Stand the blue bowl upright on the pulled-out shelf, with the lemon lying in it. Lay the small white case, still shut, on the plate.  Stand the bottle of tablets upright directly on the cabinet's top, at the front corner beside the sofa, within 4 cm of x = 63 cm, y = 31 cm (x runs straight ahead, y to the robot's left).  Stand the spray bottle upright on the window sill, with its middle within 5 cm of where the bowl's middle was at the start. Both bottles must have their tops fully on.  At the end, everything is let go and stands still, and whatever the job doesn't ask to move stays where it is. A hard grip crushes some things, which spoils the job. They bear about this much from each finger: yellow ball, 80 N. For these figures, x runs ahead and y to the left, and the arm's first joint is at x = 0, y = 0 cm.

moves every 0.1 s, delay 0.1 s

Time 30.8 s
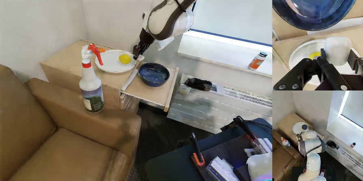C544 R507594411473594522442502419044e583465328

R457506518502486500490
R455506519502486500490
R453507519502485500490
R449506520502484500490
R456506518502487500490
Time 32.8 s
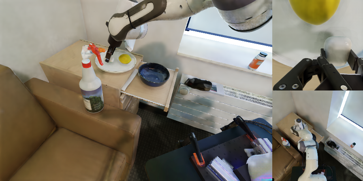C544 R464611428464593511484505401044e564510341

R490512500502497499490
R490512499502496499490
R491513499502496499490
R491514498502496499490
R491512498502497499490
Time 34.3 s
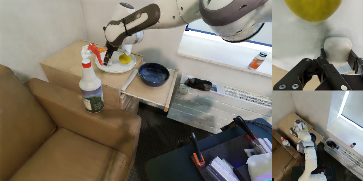C544 R460617428464592512487508401044e561517339

R502501500
R502501499
R501501498
R501501498
R501501498
R501501498
R501501498
R501501498499500500517
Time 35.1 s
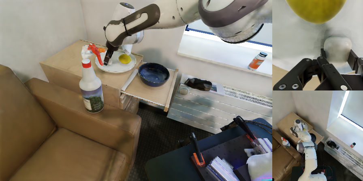C544 R461617428464593512487508401044e561518339

R501501498499500500517
R501501498499500500517
R500500499500500501511
R499498500
R498496500
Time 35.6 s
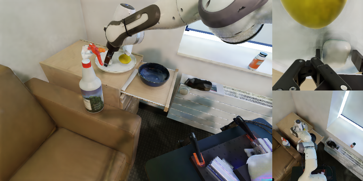C544 R461618428465593511486507401061e561518339

R498496500
R497496500
R497496500
R498497499
R499498499
hold
R505489498
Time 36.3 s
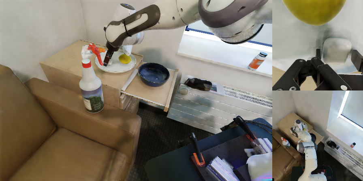C544 R461617428463592512486507401060e561518339

R509480497
R517462496501498495529
R524447494502497490529
R534448495503496487527
R545457495503496484518
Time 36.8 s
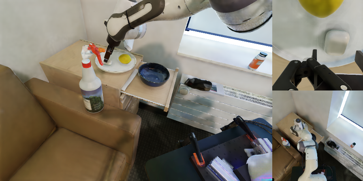C544 R462607429464592513488509401076e564509340

R554468497503496482509
R546483497502498486500
R545492498502498487500
R542498499502498488500
R540501501503498489500
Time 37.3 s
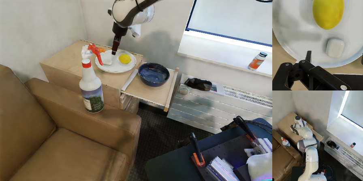C544 R474596429474596514493513401090e568493339

R536499502503498490500
R530498502503498491500
R521496502502498493500
R517496502502498493500
R515496502502498494500
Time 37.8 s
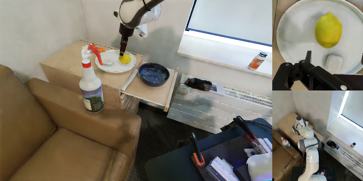C544 R486597429482597515496514401090e571488338

R516497503502499494500
R516497503502499494500
R517497504502499494500
R516497504502499494500
R513497503502499494500
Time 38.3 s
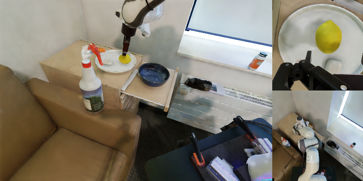C544 R489597429484597515498515401090e572486338

R510497503502499495500
R507497502502499495500
R505497503502499496500
R505497503502499496500
R505497503502499496500
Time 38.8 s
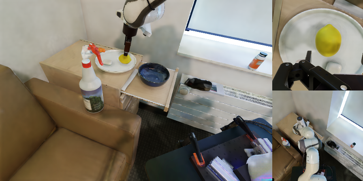C544 R491597429485598516499516401090e573485338

R504497503501500497500
R502498502
hold
hold
hold
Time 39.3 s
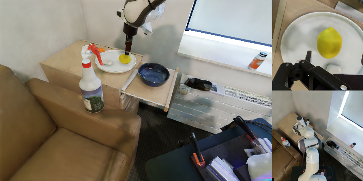C544 R493596430488598516500517401090e573485337

R498501501
R498500501
R498500501
R499500502
R499500502
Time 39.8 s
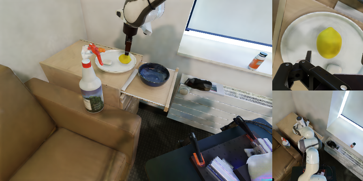C544 R492596429488598517499517401090e573485337

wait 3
R499502500
R499502500
R497512503
R496522505500501500500
R493536508
R491546511500502501500
R489549512
R489546514
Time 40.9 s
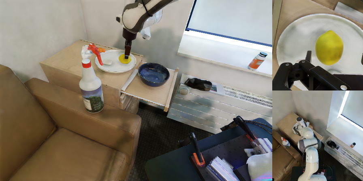C544 R492604430490598516498516401090e570490339

R488542515502501503500
R489528514503501503500
R491516513503500503500
R492506510503500503500
R494501509502500503500
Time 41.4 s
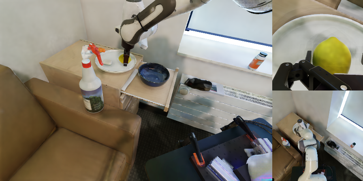C544 R491616432491598515498515401090e567501341

R495500507502500503500
R496501506502500502500
R496502504
R497503503
R498503501500500501460
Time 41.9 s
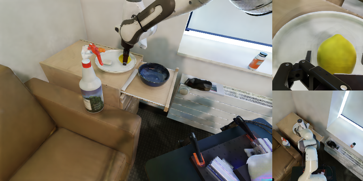C544 R490616434489598517497517401090e567502341

R499501501500500501460
R499500500500500500460
R500499500500500500460
R500498499500500500460
R501500499500500500460
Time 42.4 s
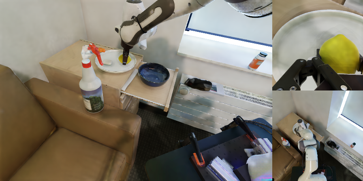C544 R489616434488598518497517402058e567503341

R501500498499500500460
R501500498499500500460
R501500498500500500460
R501500498
R501500498
R501500498
R501500498
R501494498
R501488498
R501477498
R501467498
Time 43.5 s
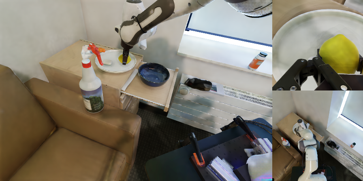C544 R489616434488598518497518402057e567503341

R502463498
R503463496
R505473494
R507482492497500499490
R507489491497500498490
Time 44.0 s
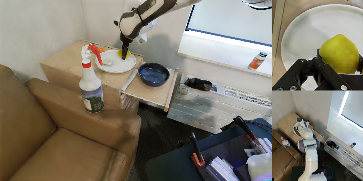C544 R488608436487597520497520402057e568498340

R506492492496500499490
R505492492497500499490
R505491493497500499490
R504492494
R503493496
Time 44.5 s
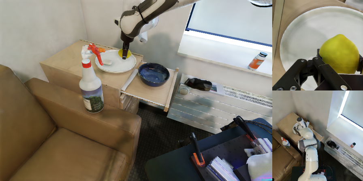C544 R489607435488597519497518402057e568497340

R501496497
R500499498
R499502499
R499502500
R499502501
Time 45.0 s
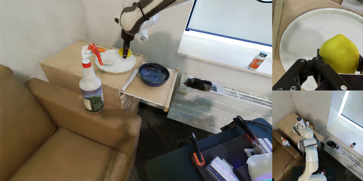C544 R490605434488598517497517402057e569495340

R499501502
R499501502
R499501502
R499501502
R499501502
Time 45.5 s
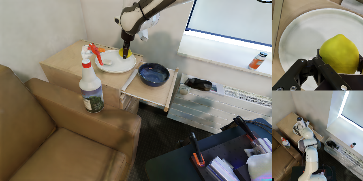C544 R490605433488598517497517401057e569494340

R499501502
R507496498500503500490
R515491493500505500490
R527489485500508500490
R538487478501511500490
R545486472501513500490
R537488475501510499490
R538490472501510499490
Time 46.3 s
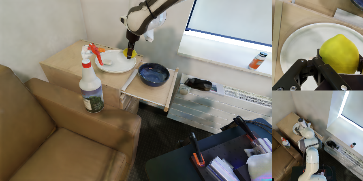C544 R498603430489598517490516402057e573486338

R539492470501511500490
R543494468501513500490
R538494471501511500490
R540493471501511500490
R540492470501511500490
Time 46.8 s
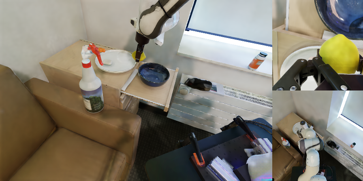C544 R511603422492598518479516404057e578475334

R543492469501512500490
R536492473502511500490
R535499473502512500490
R535506473502513500490
R536513472502515500490
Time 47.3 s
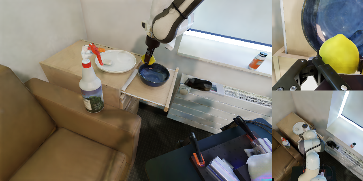C544 R524603415494598518468515406057e581467330

R528511478502512500490
R517518484502510500490
R508521490502509500490
R503524494503509500490
R500526497503508500490
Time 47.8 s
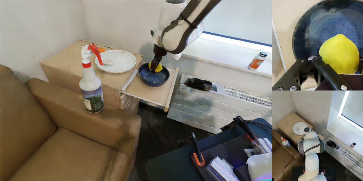C544 R535610407497598518454515412057e581465328

R498527499503506500490
R497520500502504501490
R496517503502502501490
R495514505
R495513506503501500490
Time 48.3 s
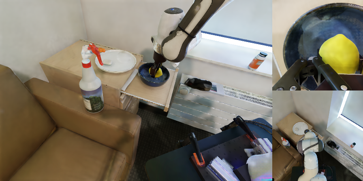C544 R536617405499598518449515415057e578469329

R494514507503501500490
R493515507
R492515507
R493514507
R493511508
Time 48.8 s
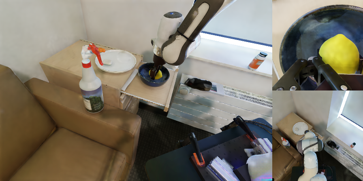C544 R536620404499598518448515416057e577471330

R493508508
R493505507
R493504507
R494504506
R495504505
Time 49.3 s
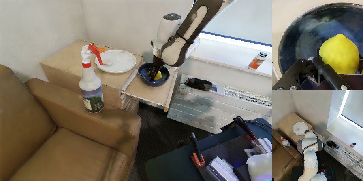C544 R536622405499598519449516416057e576472331

R496504504
R498503502
hold
hold
hold
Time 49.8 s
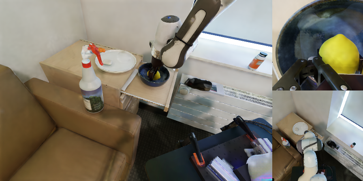C544 R535623406499598520448517416057e575474332

R501498500
R501498499
R500498499
R501498499
R501498499
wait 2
R501498499500500500519
R501498499500500500519
R501498499500500500519
R501498499500500500513
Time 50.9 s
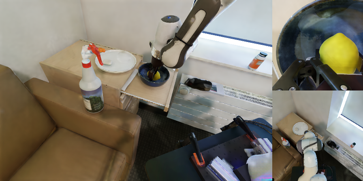C544 R535623407499598521448517416067e575474332

hold
R501500498
R501501497
R501501497
R501501497
R501501498
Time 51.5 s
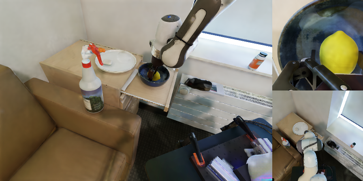C544 R535623407499598521448517416076e575473332

hold
hold
R500492498
R500483497
R501468493
R501456490
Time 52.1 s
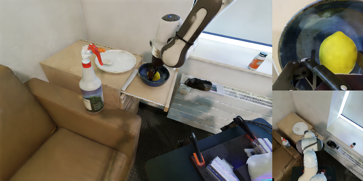C544 R535621406498598521448517416076e575472331

R502455487
R504459486
R505473488
R504486490
R503496493497500499500
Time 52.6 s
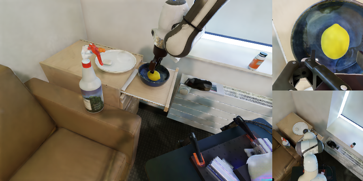C544 R534608405498597523448519417076e579463325

R502501495497500499500
R500502498
hold
hold
R499500502
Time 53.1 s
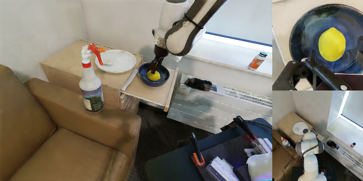C544 R535607402499598520448517416076e580461324

R499499503
R499499503
R499499503
R499500502
hold
hold
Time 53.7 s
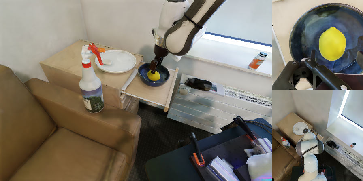C544 R535607403499598520448517416076e580461324

hold
hold
R509498502500502501514
R518496503500504501514
R531492504500508502512
R542489504500510502500
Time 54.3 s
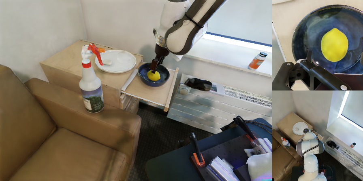C544 R537607404499598520446517418088e581461324

R546486502501511502500
R549484500501511502500
R549483498501511503500
R548482497501512503500
R537485496501509503500
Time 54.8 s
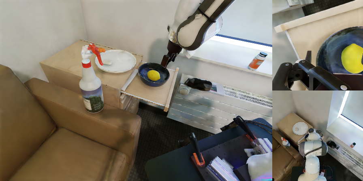C544 R554603408501598520434515426090e588458323

R536486496502509503500
R537486497502510503500
R542485498502511503500
R535487498502509503500
R537486498502509503500
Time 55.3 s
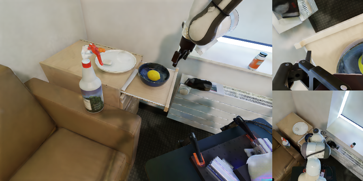C544 R569599409502598520425514436090e594455320

R538486498502509503500
R542485499502510503500
R534487498502508502500
R535487498502509502500
R536487498502510502500
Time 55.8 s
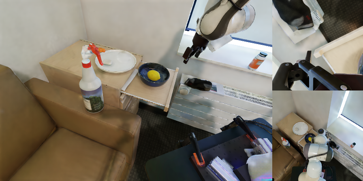C544 R583595411502598520418513445090e599452318

R541486498501511503500
R535488497501509502500
R537487497501509502500
R538487497501510502500
R542486497500511502500
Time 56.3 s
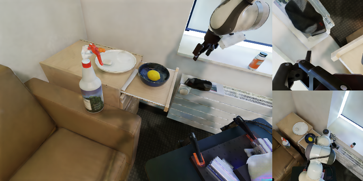C544 R598591413502598521411512457090e604450315

R534488497500509501500
R536487498500509501500
R537487500501510501500
R542486502501511502500
R536488502501509501500
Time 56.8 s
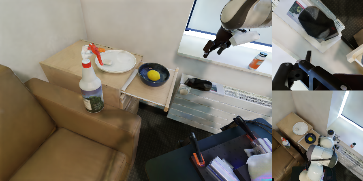C544 R611588413503598521406510467090e607449313

R538487503500509501500
R540487504500510501500
R544486505500511501500
R537488504500509501500
R539488504500509501500
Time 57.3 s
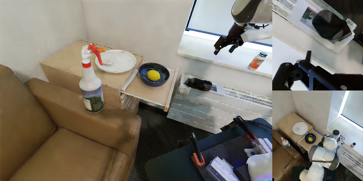C544 R627583415504598521402508481090e611448312

R540488505501510501500
R545488506501511501500
R537490504500509501500
R539491505500510501500
R541493506500510502500
